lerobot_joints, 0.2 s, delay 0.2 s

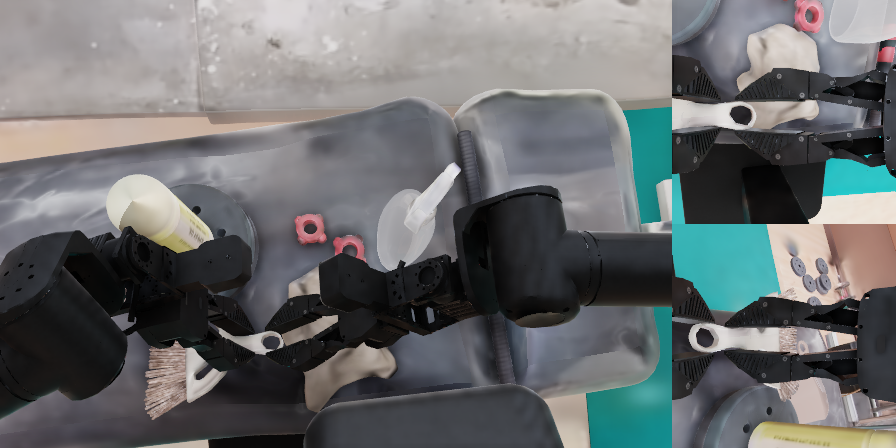R joints -44 -45 74 -134 -65 47 5, 203 106 139, -14 76 -63, 97 -4 -26, 28. L joints -30 69 -45 -147 18 69 -69, 207 154 143, -27 -36 -89, -96 4 27, 24. Camera 147 43 1085, 20 -2 -98, -12 -99 0
{"right_j1.pos": -44.2, "right_j2.pos": -44.9, "right_j3.pos": 74.1, "right_j4.pos": -133.8, "right_j5.pos": -64.7, "right_j6.pos": 46.6, "right_j7.pos": 4.9, "right_grip.pos": 26, "left_j1.pos": -30.0, "left_j2.pos": 68.9, "left_j3.pos": -44.7, "left_j4.pos": -147.1, "left_j5.pos": 18.3, "left_j6.pos": 68.9, "left_j7.pos": -69.1, "left_grip.pos": 23}

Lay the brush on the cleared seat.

{"right_j1.pos": -44.2, "right_j2.pos": -45.0, "right_j3.pos": 74.2, "right_j4.pos": -133.8, "right_j5.pos": -64.6, "right_j6.pos": 46.5, "right_j7.pos": 4.9, "right_grip.pos": 0, "left_j1.pos": -30.2, "left_j2.pos": 69.2, "left_j3.pos": -43.5, "left_j4.pos": -147.7, "left_j5.pos": 19.4, "left_j6.pos": 69.7, "left_j7.pos": -69.2, "left_grip.pos": 37}
